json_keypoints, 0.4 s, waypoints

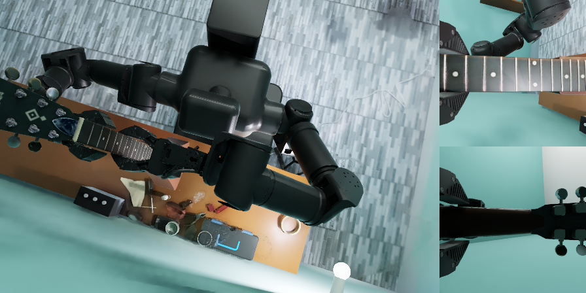R 219 -199 830, 7 87 48, 100 -4 -6, 54. L 214 -190 743, -7 -90 -42, 100 -5 -7, 49. Camera 283 76 1494, -17 -4 -99, -25 97 0
{"right": {"points": [210.7, -303.3, 771.9, 182.0, -197.0, 832.2, 255.5, -200.1, 827.7]}, "left": {"points": [222.1, -81.6, 793.5, 247.8, -191.6, 740.3, 179.3, -188.4, 745.1]}}

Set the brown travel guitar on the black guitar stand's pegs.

{"right": {"points": [210.5, -301.2, 769.3, 154.7, -193.1, 829.9, 282.1, -197.9, 821.1]}, "left": {"points": [222.1, -81.7, 796.7, 226.4, -191.4, 746.6, 201.0, -190.3, 748.4]}}
